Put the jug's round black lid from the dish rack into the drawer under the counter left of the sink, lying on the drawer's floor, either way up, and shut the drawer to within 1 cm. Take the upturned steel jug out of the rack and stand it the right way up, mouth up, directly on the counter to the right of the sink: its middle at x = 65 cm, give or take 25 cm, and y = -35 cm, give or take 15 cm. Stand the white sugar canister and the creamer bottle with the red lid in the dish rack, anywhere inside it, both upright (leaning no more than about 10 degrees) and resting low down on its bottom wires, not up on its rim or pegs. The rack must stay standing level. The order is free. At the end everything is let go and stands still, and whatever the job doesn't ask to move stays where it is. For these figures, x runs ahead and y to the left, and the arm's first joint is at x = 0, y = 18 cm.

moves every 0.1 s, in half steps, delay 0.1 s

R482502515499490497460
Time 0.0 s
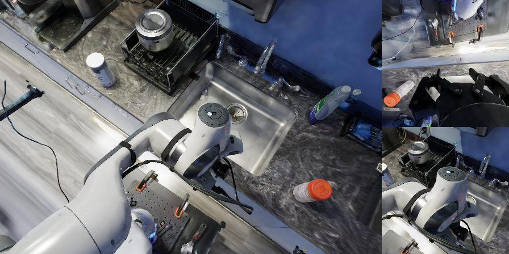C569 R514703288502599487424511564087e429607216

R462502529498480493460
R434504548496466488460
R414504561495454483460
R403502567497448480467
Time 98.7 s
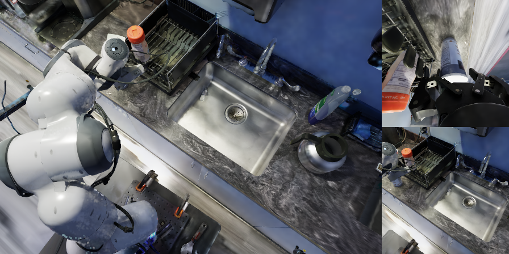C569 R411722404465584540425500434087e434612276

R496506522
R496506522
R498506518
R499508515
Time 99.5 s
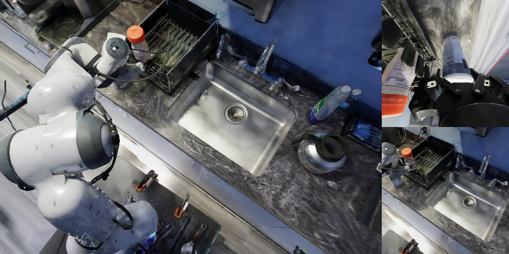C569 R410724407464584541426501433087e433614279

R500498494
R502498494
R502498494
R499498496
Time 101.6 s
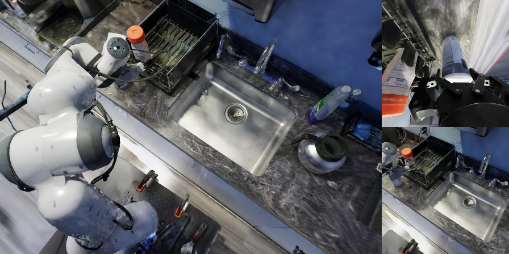C569 R410723407463584541426500433086e433614279

R499500502500502500460
R499500502500500500460
R499500502500500500460
R499500502500500500460
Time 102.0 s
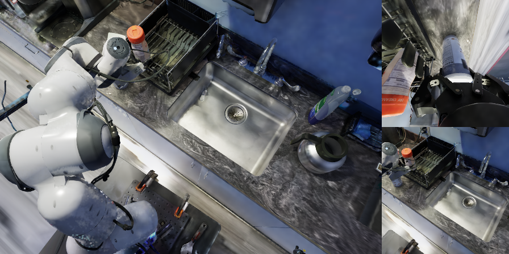C569 R410723407463584541426500433075e433614279

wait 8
R502470501
R504440499
R512398496498502499490
R515358495
R531330484
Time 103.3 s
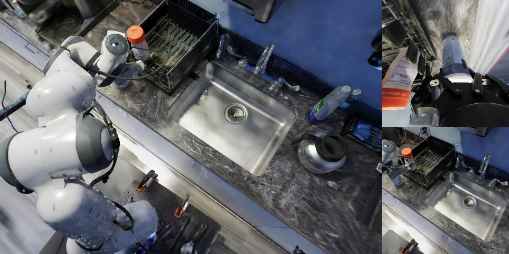C569 R411719406465585539426500433075e434612276

R547316475
R573318458
R589324447
R612338453
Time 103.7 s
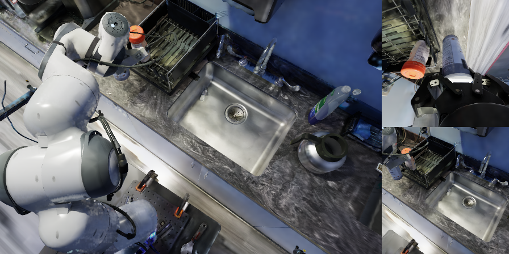C569 R419696404464585540426500433075e441607265

R627352465
R643392509
R651426552
R655460590
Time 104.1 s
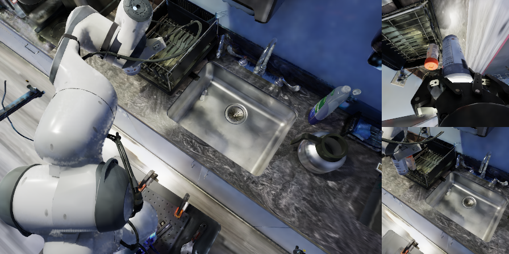C569 R438677399463584540425498434075e448604257

R651482618
R621526618502498494490
R593562608502496494490
R550592580502496494490
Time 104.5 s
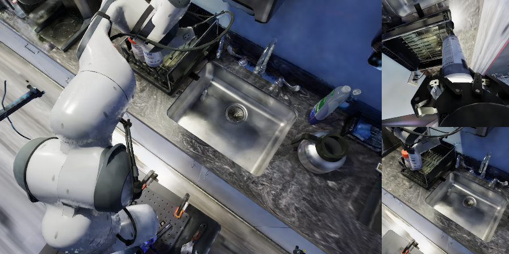C569 R461677408463584540424498435075e448608268

R520604556e503538575
R507600539e504528553
R504588531506498500490
R505568521508500501490
